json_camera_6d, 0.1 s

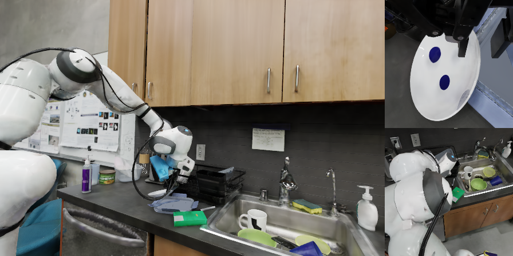R -126 300 931, -28 85 44, 48 52 -70, 30. Camera 504, 4 -100 0
{"arm": {"position": [-0.126, 0.300, 0.931], "rotation": [0.832, -0.017, 0.554, 0.479, 0.525, -0.704], "gripper": 0.030}}

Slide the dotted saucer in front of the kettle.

{"arm": {"position": [-0.128, 0.314, 0.933], "rotation": [0.837, -0.048, 0.546, 0.488, 0.516, -0.704], "gripper": 0.030}}
